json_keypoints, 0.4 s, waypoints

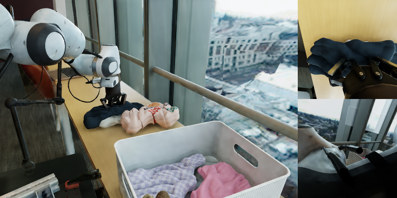R 521 586 22, 3 2 -100, 97 22 3, 40. Camera 295 -420 527, 35 85 -39, 92 -38 0
{"arm": {"points": [518.1, 583.6, 141.7, 492.1, 578.9, 20.9, 550.6, 592.2, 22.7]}}

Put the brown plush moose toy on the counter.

{"arm": {"points": [518.6, 582.2, 142.7, 492.2, 577.2, 22.0, 550.5, 590.6, 23.5]}}
